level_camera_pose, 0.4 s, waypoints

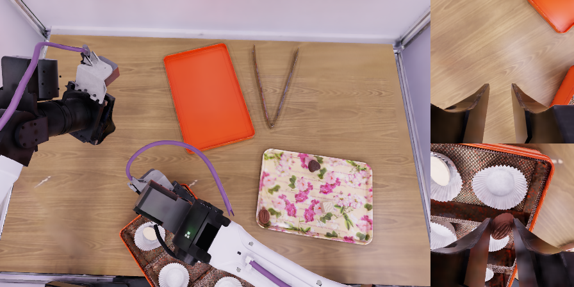R -68 662 28, -28 93 23, 67 2 75, 28. L -235 555 217, 29 82 49, 86 1 -51, 29. Camera 752, 0 96 29, 100 0 0
R483666257472593523567502575028 L441639304529582549586501449029

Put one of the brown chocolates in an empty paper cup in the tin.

R480666260468591527565500576024 L441639304529582549586501449028
